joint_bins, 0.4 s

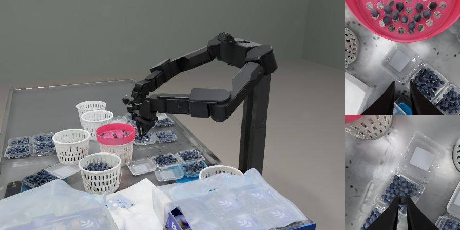R joints -58 35 74 -85 -67 -23 66, 529 -170 146, 30 14 -95, 41 -91 0, 11. L joints 65 -28 -71 67 67 -13 -70, 572 132 180, 20 -23 -95, -76 -65 0, 21. Camera 997 1681 858, -33 -88 -34, -94 35 0

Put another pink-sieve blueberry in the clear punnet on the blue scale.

137 141 130 128 128 148 116 27 140 154 126 90 128 118 129 57
